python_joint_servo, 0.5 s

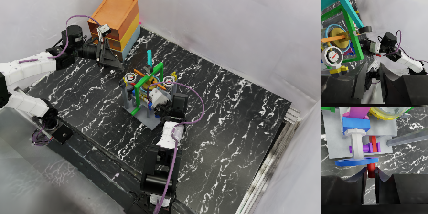R joints 25 86 48 -7 -27 -54, 331 -99 108, 40 67 -63, 90 -16 39, 16. L joints -8 65 46 10 48 -61, 294 111 298, 54 -84 -11, -27 -29 92, 26. Camera -167 -423 1105, 42 31 -85, 60 -80 1
right.servo_j([0.439, 1.493, 0.837, -0.119, -0.463, -0.935])
right.gripper.move(0.016)
left.servo_j([-0.144, 1.141, 0.806, 0.167, 0.839, -1.061])
left.gripper.move(0.026)

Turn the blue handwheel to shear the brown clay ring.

right.servo_j([0.460, 1.500, 0.806, -0.195, -0.510, -0.880])
right.gripper.move(0.008)
